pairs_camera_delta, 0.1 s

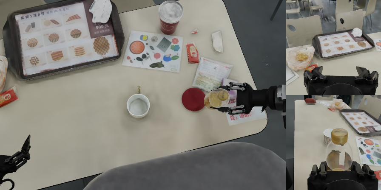R 227 13 977, -79 3 61, 7 -99 13, 55. L -367 115 870, 7 -65 76, 100 7 -3, 89. Camera 1088, 0 -26 -97

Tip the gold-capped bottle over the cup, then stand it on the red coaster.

R: position x=-26 y=-8 z=-3 rotation rx=+9.1 ry=+0.1 rz=-4.5 grip=-40
